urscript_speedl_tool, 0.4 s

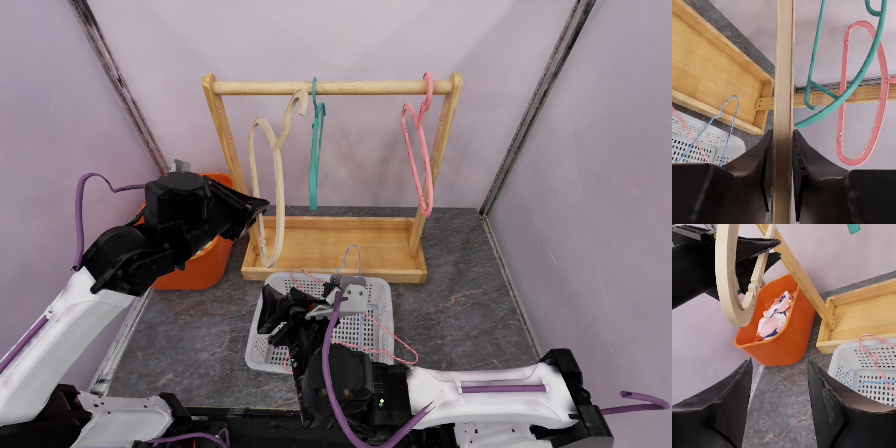R -93 443 265, -28 -6 96, 77 58 26, 45. L -156 416 439, 25 33 91, 52 -84 16, 13. Camera 849, -1 73 68, 100 2 0

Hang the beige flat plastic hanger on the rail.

speedl(in_tool([0.024, -0.041, -0.015, 0.00, 0.03, 0.00]), a=5) # right
rq_move(121) # right
speedl(in_tool([0.001, 0.000, 0.000, 0.00, 0.00, 0.00]), a=5) # left
rq_move(255) # left
